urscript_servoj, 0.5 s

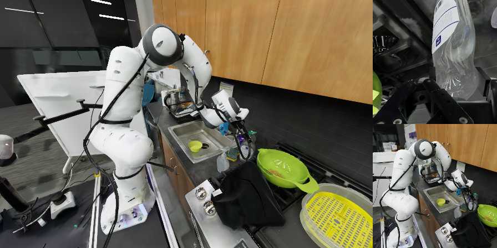R joints 30 22 -33 -124 -52 168 88, 658 -32 299, 46 -36 -81, 60 80 -2, 55. Camera 38 -426 760, 40 78 -47, 88 -48 -4
servoj([0.5258, 0.3879, -0.5770, -2.1647, -0.9161, 2.9236, 1.5287])
rq_move(95)

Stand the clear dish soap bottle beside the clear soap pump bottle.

servoj([0.5211, 0.4197, -0.5849, -2.1409, -0.8897, 2.9556, 1.5207])
rq_move(219)
